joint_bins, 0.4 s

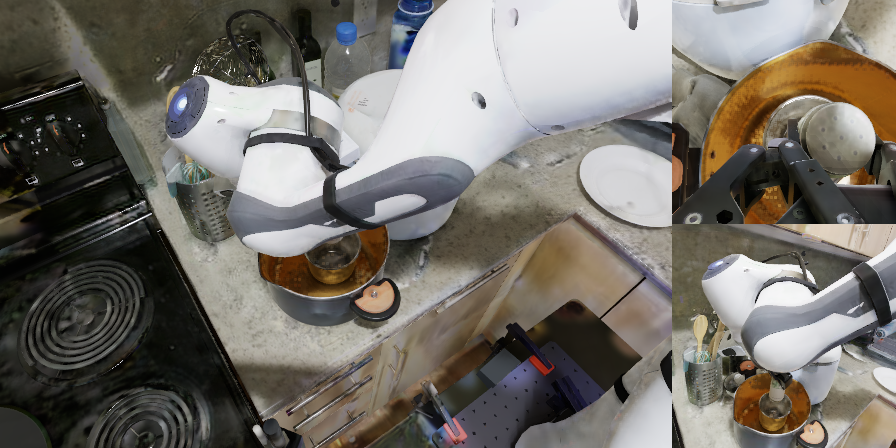R joints 10 7 14 -124 -32 113 -49, 492 101 182, 0 -50 -86, -100 0 0, 44. Camera 101 348 784, 49 -32 -81, -55 -83 0

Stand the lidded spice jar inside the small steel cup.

127 138 128 122 123 137 133 13
